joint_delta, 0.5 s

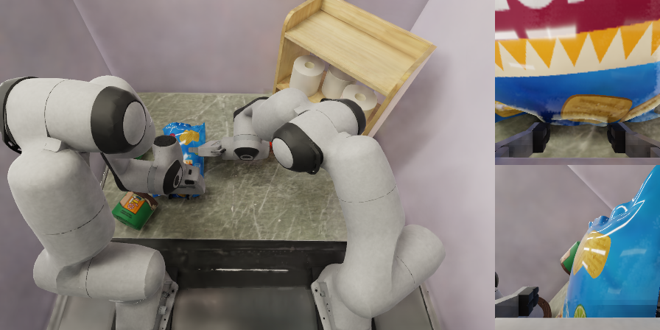R joints 30 50 4 -104 120 112 -66, 488 195 84, 5 100 -8, 67 -10 -74, 77. L joints -5 20 -4 -159 -1 166 38, 315 247 16, -21 1 -98, -2 -100 0, 59. Camera -102 18 952, 51 -3 -86, -1 -100 3

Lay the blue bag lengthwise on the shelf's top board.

R502501497503493499505501 L500500500500500500500501
